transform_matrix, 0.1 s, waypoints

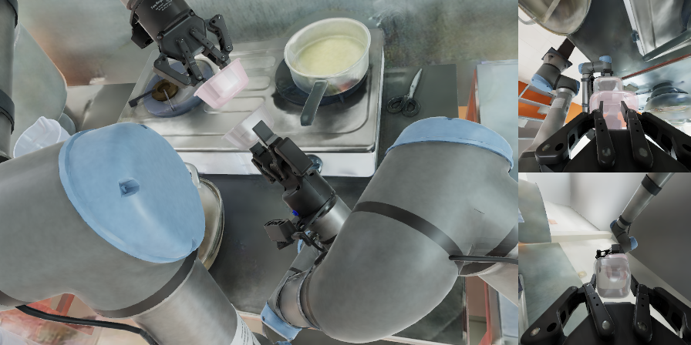R 414 220 343, 41 60 69, -31 -62 72, 64. L 449 255 415, -41 -54 -73, 83 -55 -5, 36. Camera 11 -23 843, 51 34 -79, 20 -94 -27
right matrix: -0.858 -0.309 0.410 0.414 0.509 -0.619 0.598 0.220 0.069 0.722 0.689 0.343; gripper: 0.064
left matrix: 0.377 0.833 -0.405 0.449 0.632 -0.551 -0.545 0.255 -0.677 -0.051 -0.734 0.415; gripper: 0.036

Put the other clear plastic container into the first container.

right matrix: -0.857 -0.310 0.413 0.414 0.512 -0.613 0.602 0.220 0.067 0.727 0.684 0.343
left matrix: 0.303 0.852 -0.428 0.456 0.618 -0.517 -0.592 0.277 -0.725 -0.085 -0.683 0.404; gripper: 0.037
